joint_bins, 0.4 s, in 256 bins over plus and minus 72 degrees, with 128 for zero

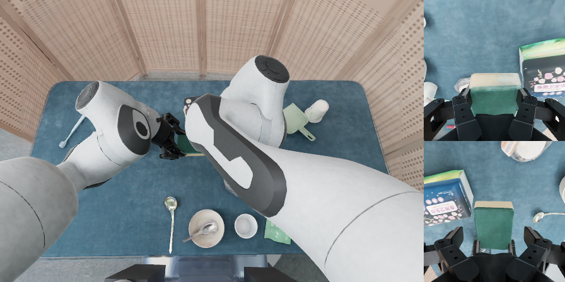R joints 27 1 -6 -131 28 134 44, 485 -6 228, -2 35 -94, -100 -4 1, 85. L joints -42 2 30 -138 -46 139 -115, 481 76 179, 3 -47 -88, 100 5 0, 57. Camera 230 -18 856, 36 0 -93, 2 -100 1

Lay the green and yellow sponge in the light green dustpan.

130 136 129 127 134 136 124 254 128 128 128 128 128 128 128 50
